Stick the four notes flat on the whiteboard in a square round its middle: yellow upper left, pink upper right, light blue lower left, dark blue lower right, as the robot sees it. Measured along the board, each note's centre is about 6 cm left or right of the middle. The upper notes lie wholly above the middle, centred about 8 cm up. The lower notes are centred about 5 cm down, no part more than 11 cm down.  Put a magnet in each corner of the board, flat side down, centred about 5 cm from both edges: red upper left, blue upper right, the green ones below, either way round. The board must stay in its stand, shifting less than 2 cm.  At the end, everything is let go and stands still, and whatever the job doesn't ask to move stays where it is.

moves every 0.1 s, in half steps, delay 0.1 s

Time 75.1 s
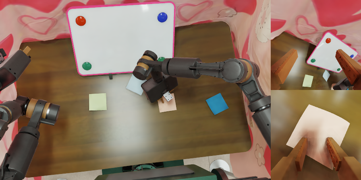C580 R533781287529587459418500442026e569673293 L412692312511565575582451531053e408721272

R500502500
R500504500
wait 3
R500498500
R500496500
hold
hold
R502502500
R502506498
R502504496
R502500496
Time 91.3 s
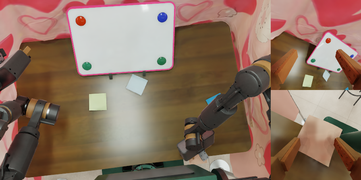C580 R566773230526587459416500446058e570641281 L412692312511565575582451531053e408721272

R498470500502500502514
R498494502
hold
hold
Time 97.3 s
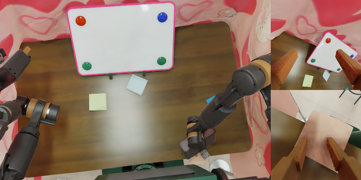C580 R567780231525588459415499447026e568646283 L412692312511565575582451531053e408721272

R500502500
R500504500
hold
hold
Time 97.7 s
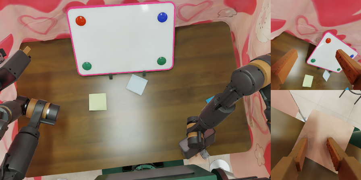C580 R567781231525588459415499447026e568646283 L412692312511565575582451531053e408721272

R500504500
R500504500
R500502500
R500504500
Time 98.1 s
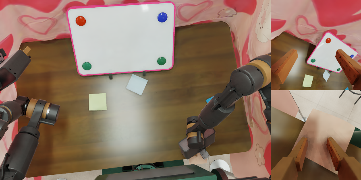C580 R567781231525588459415499447026e568647283 L412692312511565575582451531053e408721272

R500504500
R500500500
hold
R500500500
R500498500
R500496502
hold
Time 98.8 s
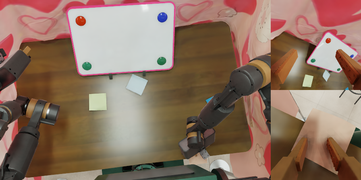C580 R568781231526588459416500446026e568647283 L412692312511565575582451531053e408721272

hold
R500500498
R500502496
R500504496
R500506496
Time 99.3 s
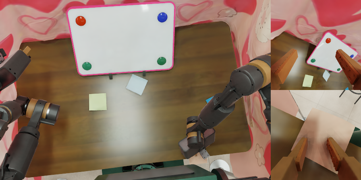C580 R567781231525588459415499447026e567647283 L412692312511565575582451531053e408721272

R496504498
R496506498e494506499
R492502497
R488498501
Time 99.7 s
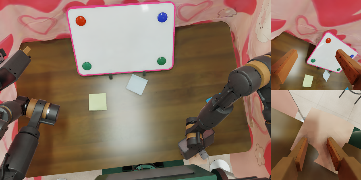C580 R567782230526588459416500446026e566647283 L412692312511565575582451531053e408721272

R480498500
R474498499
R472500501
R474500499
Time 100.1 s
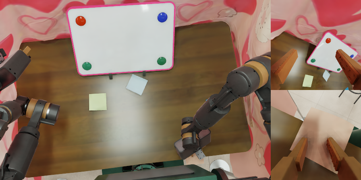C580 R562781231526588460416500446026e566648283 L412692312511565575582451531053e408721272

R484500498
R496500500
R500488500
R500476500
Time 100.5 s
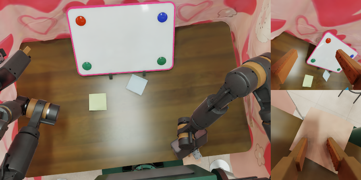C580 R560781231526588460416500446026e566647282 L412692312511565575582451531053e408721272

R500468498500500500540
R500466498500500500540
R500460498500500500536
R500450498500500500525
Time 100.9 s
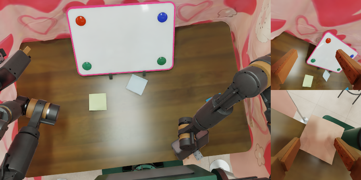C580 R560773230526588460416500446058e569642281 L412692312511565575582451531053e408721272

R498470500500500500514
R498494502
hold
hold
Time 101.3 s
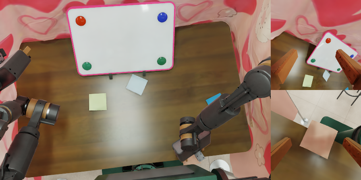C580 R560769230526588459416500446072e571638281 L412692312511565575582451531053e408721272

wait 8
R500500502e500500500
R503502506500494502500e500500500
R509504511502486502500e498500498
R512506516504482502500e496498498
R514508522504476504500e496498496
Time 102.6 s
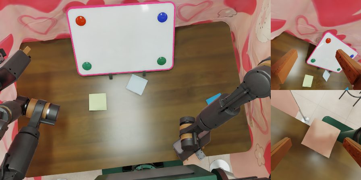C580 R561770232528589463421499439072e571638280 L412692312511565575582451531053e408721272

R519508526501470506500e498496496
R521508531501466506500e498496496
R522510537503462506500e496496496
R524510539503456506500e495496493
